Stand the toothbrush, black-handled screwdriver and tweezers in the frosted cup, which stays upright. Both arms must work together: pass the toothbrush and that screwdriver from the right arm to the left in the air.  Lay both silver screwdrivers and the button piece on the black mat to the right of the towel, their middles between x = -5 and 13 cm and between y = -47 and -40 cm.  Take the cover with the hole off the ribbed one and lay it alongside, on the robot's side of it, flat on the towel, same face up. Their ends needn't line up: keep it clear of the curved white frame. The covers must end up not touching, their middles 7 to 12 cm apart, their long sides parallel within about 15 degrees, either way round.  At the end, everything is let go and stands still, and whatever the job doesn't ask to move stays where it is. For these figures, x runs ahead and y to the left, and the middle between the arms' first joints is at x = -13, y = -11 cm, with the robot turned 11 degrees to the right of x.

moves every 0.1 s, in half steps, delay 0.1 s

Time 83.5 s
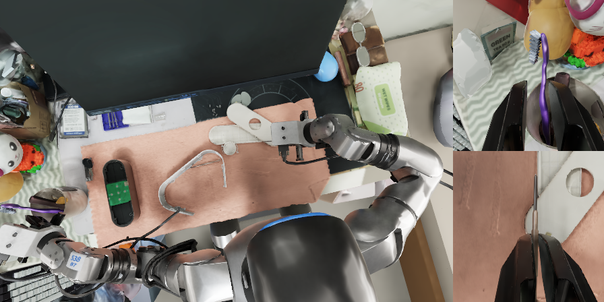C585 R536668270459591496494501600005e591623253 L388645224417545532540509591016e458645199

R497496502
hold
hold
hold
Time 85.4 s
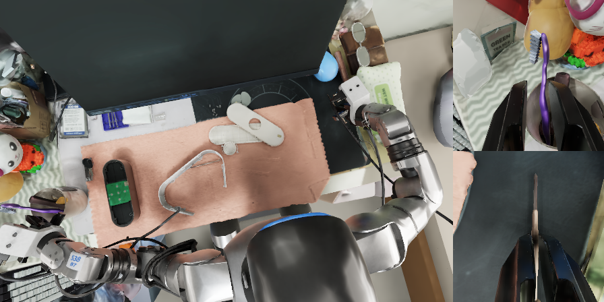C585 R581685297478590537588501548005e596629241 L388645224417545532540509591016e458645199

R509502496
R507502495
R507502495
R507502495
R505502497
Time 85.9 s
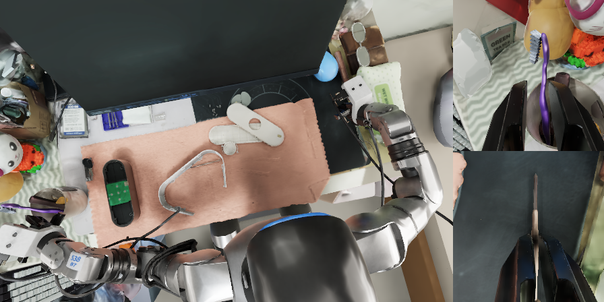C585 R581685297479591537588501547005e596629241 L388645224417545532540509591016e458645199

R505502497
R503502498
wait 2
R502502499500500500514
R502502499500500500512
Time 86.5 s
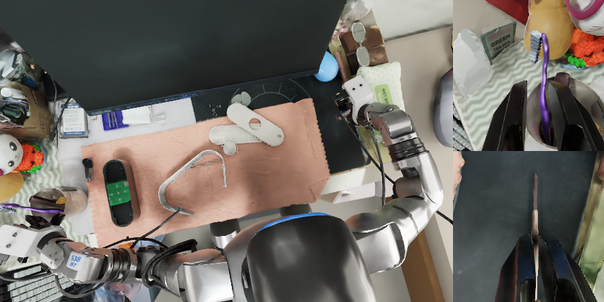C585 R582685297479591536588501547008e596629241 L388645224417545532540509591016e458645199

R502500499500500500508
hold
R502480499
R500462500
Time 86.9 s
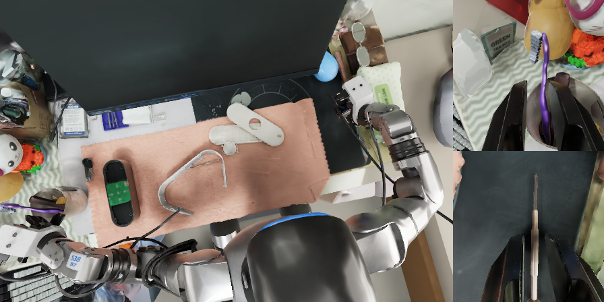C585 R582685296479591536588501547016e596629241 L388645224417545532540509591016e458645199

R497464502
R493478505
R493490505
R496492505
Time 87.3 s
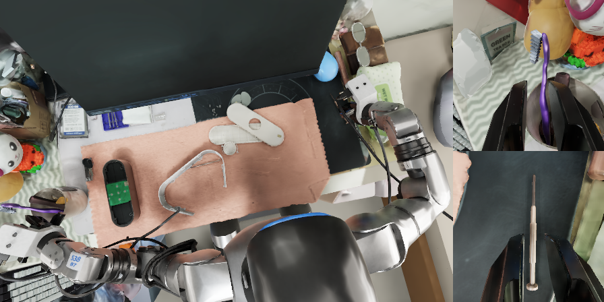C585 R582681296480592535588501547016e597627241 L388645224417545532540509591016e458645199

R497494507
R497494507
R497494507
R498494504
R498496504
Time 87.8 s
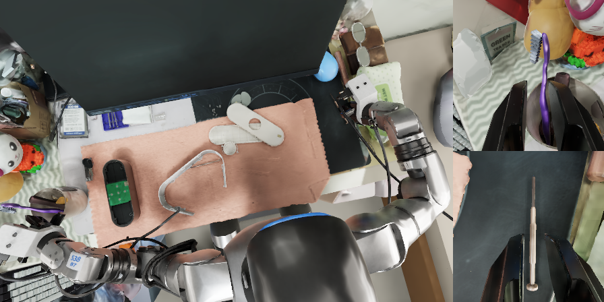C585 R582681296480591536588501547016e597627241 L388645224417545532540509591016e458645199

hold
hold
hold
hold
R487480495502494499538
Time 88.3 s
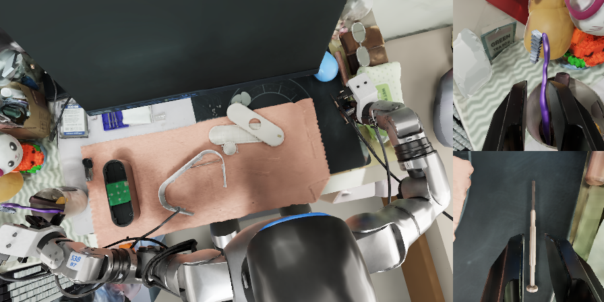C585 R582680296479591536588501547016e598626241 L388645224417545532540509591016e458645199

R473460489501488497538
R441440478499472496523
R421434467498462494505
R422442468499464496500
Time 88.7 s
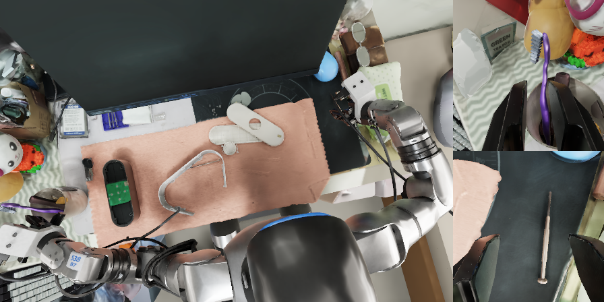C585 R575673295477591535582499557054e598624242 L388645224417545532540509591016e458645199

R439456472499470496500
R470478482498484497500
R489492491498494497500
R499500496
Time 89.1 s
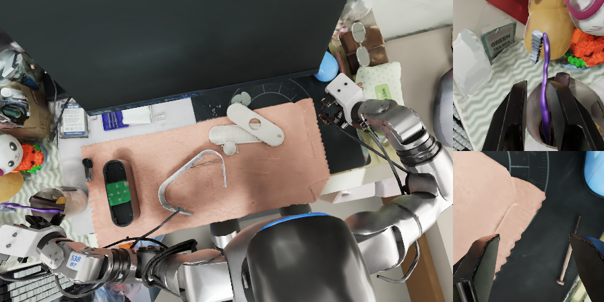C585 R566665291474591531572497569054e598621244 L388645224417545532540509591016e458645199

hold
R499504496
R498502497
hold
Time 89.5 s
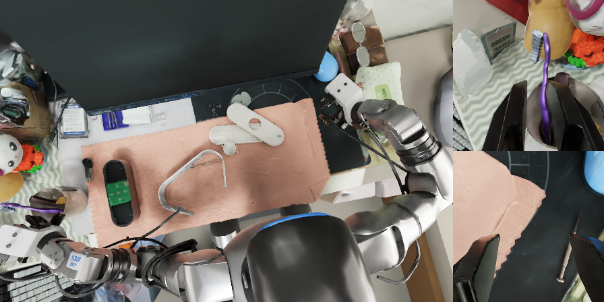C585 R566665291475592531572497569054e598621244 L388645224417545532540509591016e458645199

hold
hold
hold
R494504499499498503500e498502501
R473514497496496505500e491512508
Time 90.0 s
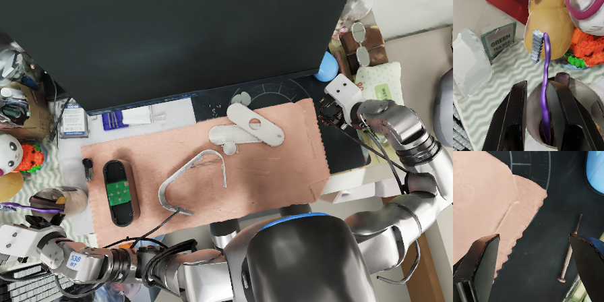C585 R566665291474592530572497569054e597622245 L388645224417545532540509591016e458645199

R443528495494490509500e478524520
R413540487488482511500e462534533
R389548477484474509500e447536544
R367546465485464506500e431536552
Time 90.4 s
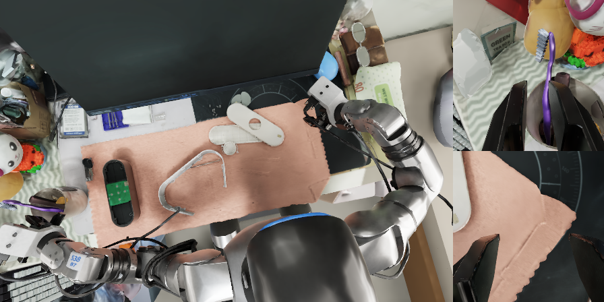C585 R550670290464590523564506576054e590627250 L388645224417545532540509591016e458645199

R355544452486456500500e417530555
R353538438490448492500e405520556
R362530430497442485500e397506552
R381524426505440479500e394496544
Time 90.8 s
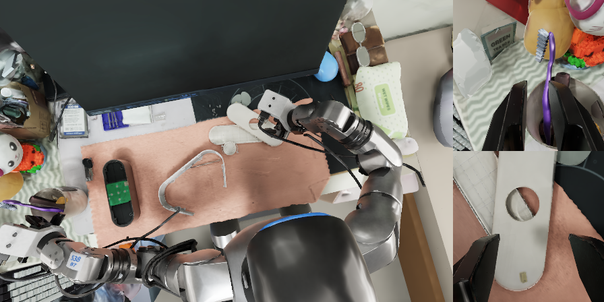C585 R522675281459591507538509592054e574631259 L388645224417545532540509591016e458645199

R404520430515440475500e398488532
R426516439519444475500e407482523
R447514451522452475500e420480514
R466512465520464479500e440482508
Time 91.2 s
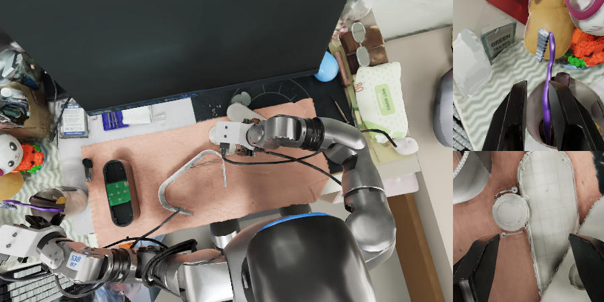C585 R506676271467594504508498600054e559629265 L388645224417545532540509591016e458645199

R484508480514476485500e461488503
R496506491507488493500e484492501
R501502497503496498500
hold
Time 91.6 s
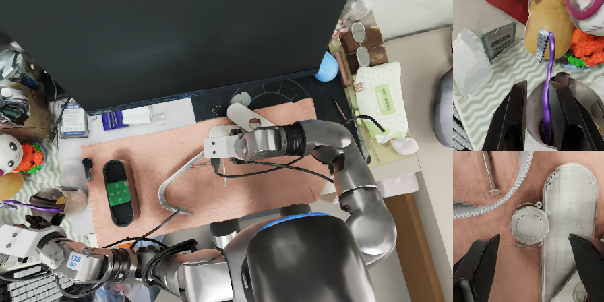C585 R504678267474596507495491599054e552627265 L388645224417545532540509591016e458645199

R497498499
R497498499
R497498499
hold
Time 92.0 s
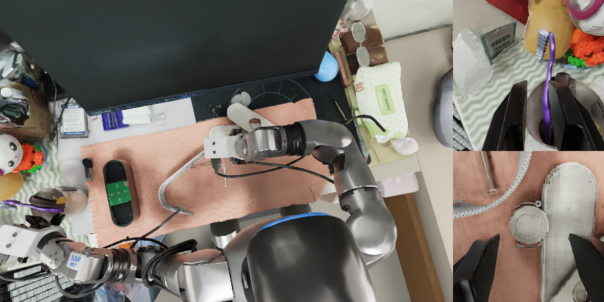C585 R503678267474596508495491599054e552627265 L388645224417545532540509591016e458645199

hold
hold
hold
R494514499e493502497
R490540500e491510494
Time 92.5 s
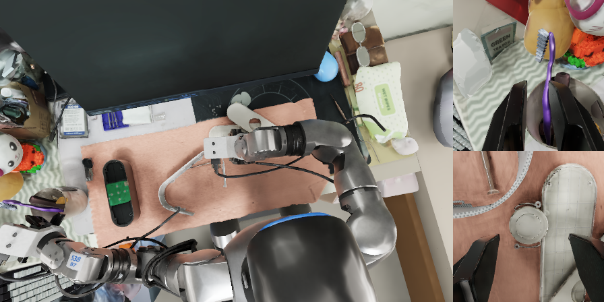C585 R503678267473596507494491599054e552627265 L388645224417545532540509591016e458645199

R491550504e490514492
R496534508e494510495
R501516504
R501506502
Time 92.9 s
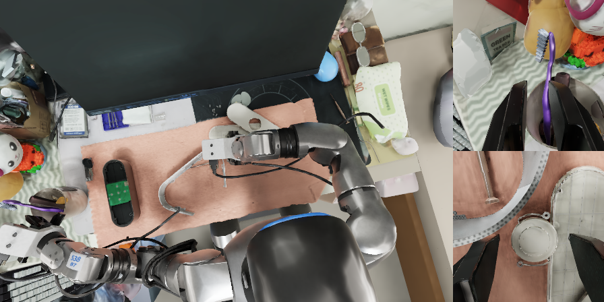C585 R502684267473596507493491599054e551628264 L388645224417545532540509591016e458645199

R501504502
R501504502
R501504502
hold
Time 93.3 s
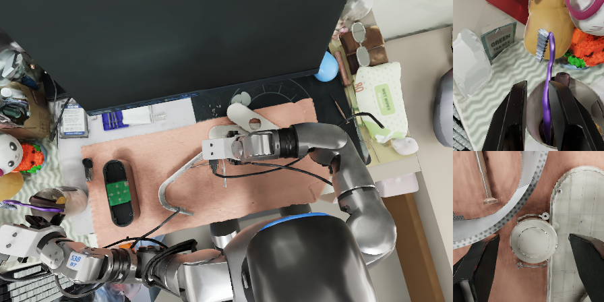C585 R502684267473596508494490599054e551629264 L388645224417545532540509591016e458645199

hold
hold
hold
R502500499500500500460
R502500499500500500460
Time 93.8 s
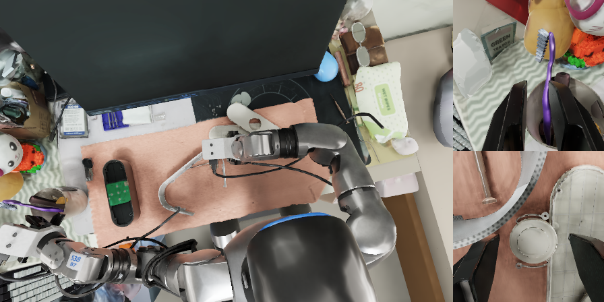C585 R502684267473596508494490599047e551629264 L388645224417545532540509591016e458645199

R501500497499500498461
R502500496499500498465
R502500499499500498465
R502500499499500498465
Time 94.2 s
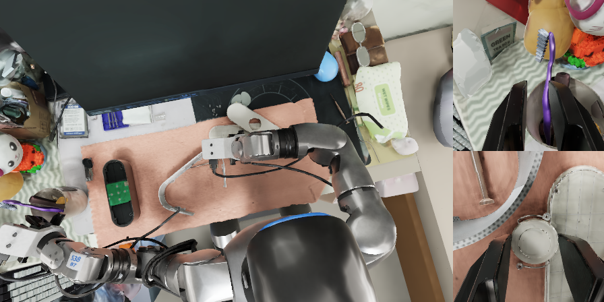C585 R502684268473596509494489599036e551629264 L388645224417545532540509591016e458645199

R502490499
R504482499
R501472502e504474512
R497466507e503468515
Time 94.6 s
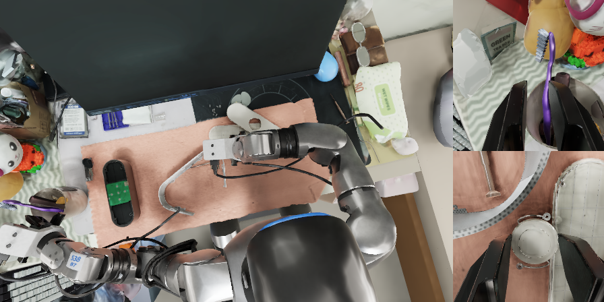C585 R503683267475597507494491599036e551628265 L388645224417545532540509591016e458645199

R497478502
R498492497
R495494503
R496494505
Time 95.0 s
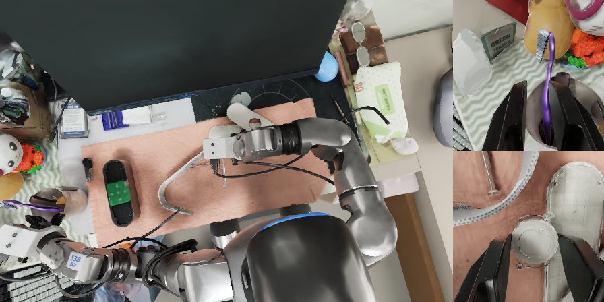C585 R503680267475597507494491599036e551625266 L388645224417545532540509591016e458645199

R496496505
hold
hold
hold
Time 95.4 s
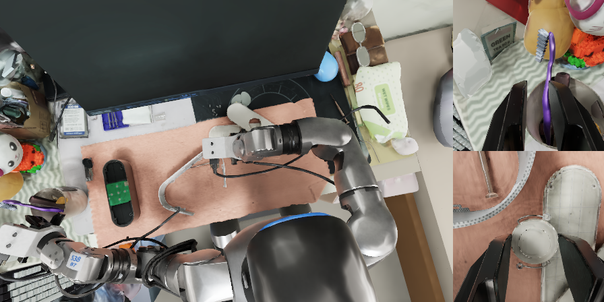C585 R502679267474596508494490599036e551625266 L388645224417545532540509591016e458645199

hold
R502500503498502501490e506500501
R507500507495506503490e516500501
R517498515491512508490e531502503
R526498521486520512490e549504500
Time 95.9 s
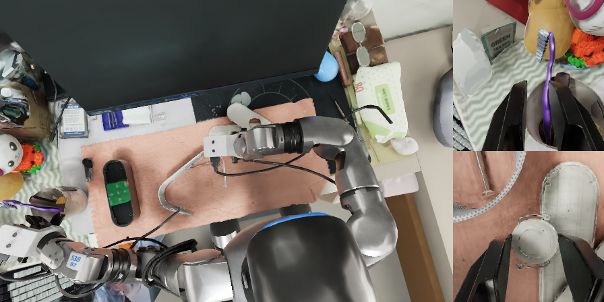C585 R504679268474596507496492600036e553624267 L388645224417545532540509591016e458645199

R534492528484526519490e562504498
R541486535483530521490e574500495
R552480540484532523490e582496489
R558474542488530525490e587492481
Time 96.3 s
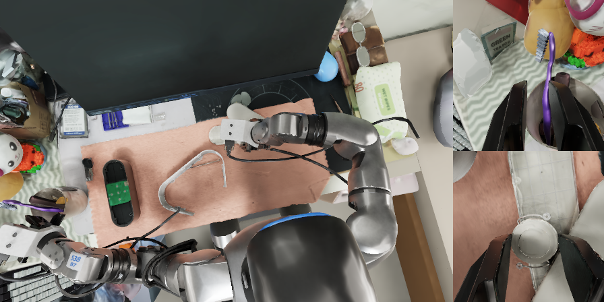C585 R514679275465594502517504598036e567624265 L388645224417545532540509591016e458645199

R568468546491530526490e591484474
R576460547498528526490e593476465
R583454543503524522490e587468457
R585446536507520517490e581460452
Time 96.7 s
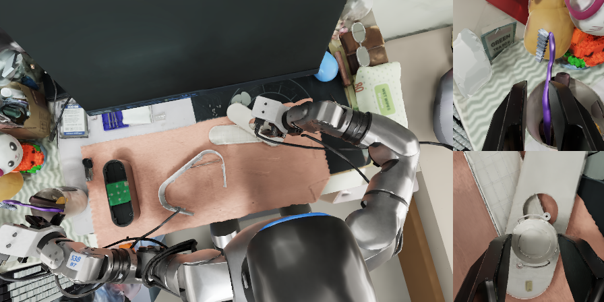C585 R530674283455589506535511593036e583620260 L388645224417545532540509591016e458645199

R585442529511514512490e570452450
R582438521513508508490e560446446
R577438513515502504490e549444447
R567440505514498500490e536444451
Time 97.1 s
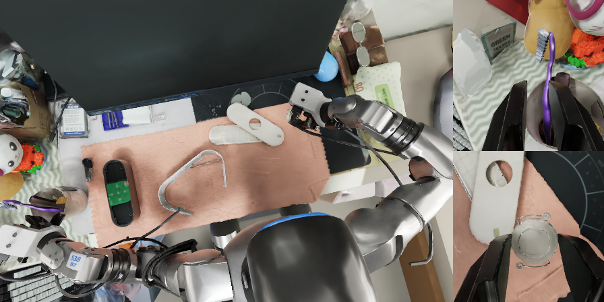C585 R545666287453587514542508590036e594612252 L388645224417545532540509591016e458645199

R555446499512494496490e525446456
R545452495510492493490e516450463
R536462492507492493490e510458469
R527472493505494494490e506468477
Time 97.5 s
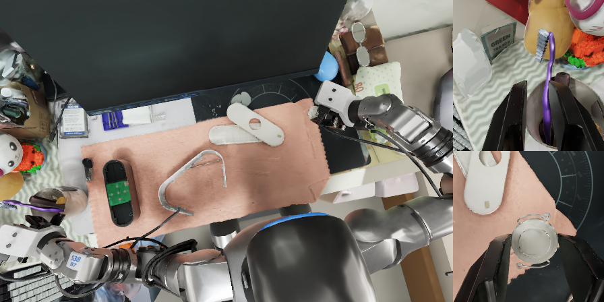C585 R555657286455587518540502592036e599603244 L388645224417545532540509591016e458645199

R517482496504496495490e503480486
R510490500e502490492
R506496501
R507498503
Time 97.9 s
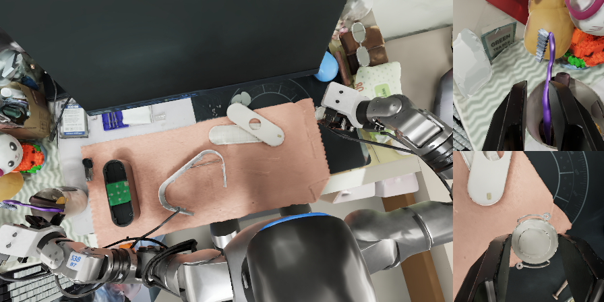C585 R557654285456588518537499593036e600599242 L388645224417545532540509591016e458645199

R508500502
R509500503
R509500503
R507500503
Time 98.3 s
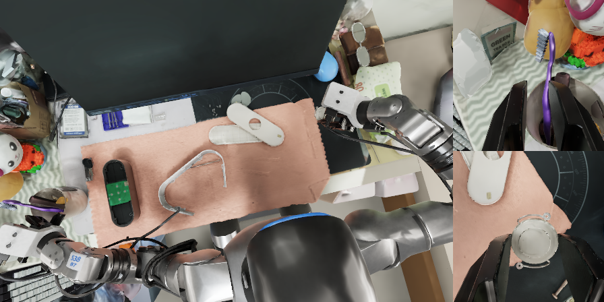C585 R558654285456588518537499593036e600599242 L388645224417545532540509591016e458645199

R506500501
hold
hold
R504504502e500502500
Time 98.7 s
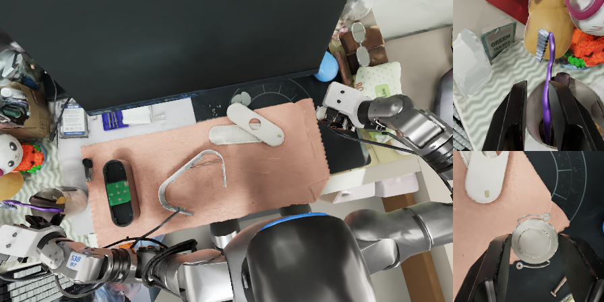C585 R558654285457588519537499593036e600599242 L388645224417545532540509591016e458645199

R513516508503498498490e502506499
R527532515505498497490e502512499
R543552514505494494490e503518498
R558570504504490488490e507524495
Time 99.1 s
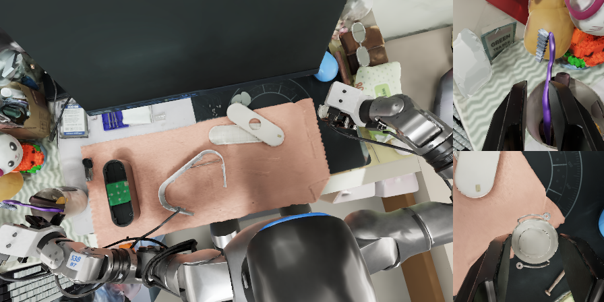C585 R563659287458588520537496593036e600601241 L388645224417545532540509591016e458645199

R571582490503484483490e507526493
R576586472499478481490e508526490
R579588453494472480490e508524487
R574582435489468481490e507524485
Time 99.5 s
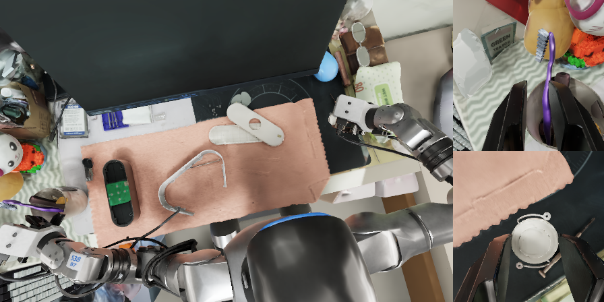C585 R576674283466593516526493596036e602605239 L388645224417545532540509591016e458645199

R568572426485470481490e507520485
R552554430485474486490e505514487
R534534450489482491490e504510492
R516518470492490496490e502504496
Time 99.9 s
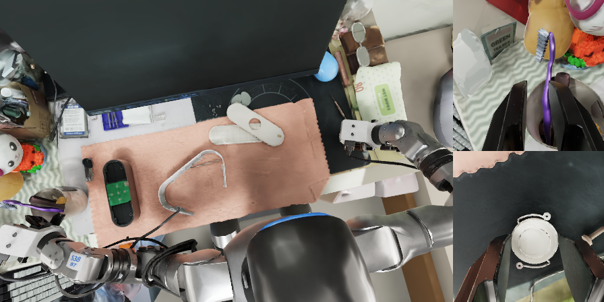C585 R586684272473596504511498599036e603608237 L388645224417545532540509591016e458645199

R504510485494496499490
R502506489
R500506490
R500504490
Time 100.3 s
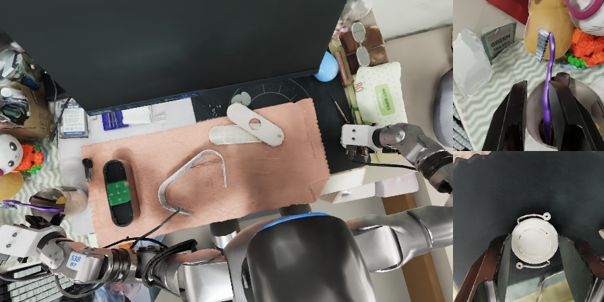C585 R587685271473596503509499600036e603609237 L388645224417545532540509591016e458645199

R502504492
R500504493
R499502496
hold
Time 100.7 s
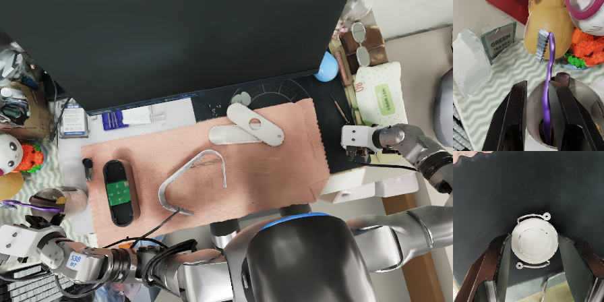C585 R587685271474596502509500600036e603609237 L388645224417545532540509591016e458645199

hold
R501502497500500500514
R501502497500500500512
R501500497500500500509
hold
R498478501
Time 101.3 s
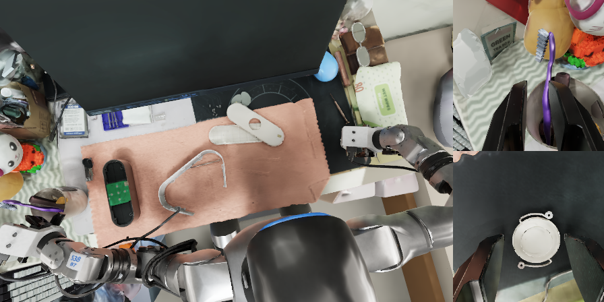C585 R587685270474596502509501600046e603608237 L388645224417545532540509591016e458645199

R499460503
R496466505
R492482506
R493494505
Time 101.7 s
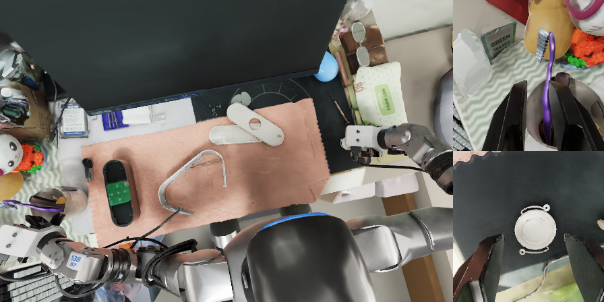C585 R587681270474597502508501600046e603604237 L388645224417545532540509591016e458645199

R496496505
R498496504
R498496504
R498496504
hold
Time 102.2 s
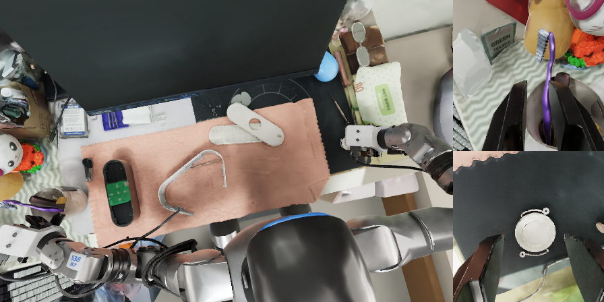C585 R587680270474597502509501600046e603604236 L388645224417545532540509591016e458645199

hold
hold
hold
R500482500500500500471
R500464500500500500471
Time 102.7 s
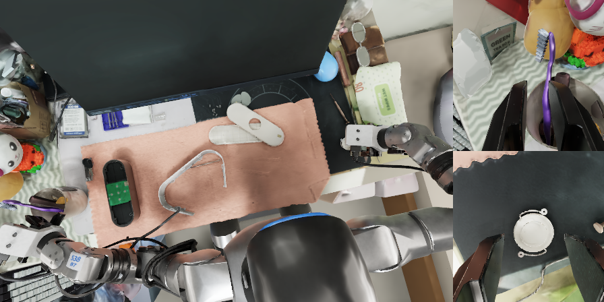C585 R587680270474597502509500600040e602603237 L388645224417545532540509591016e458645199

R497458499498500501484
R493462497
R494478499
R496492498
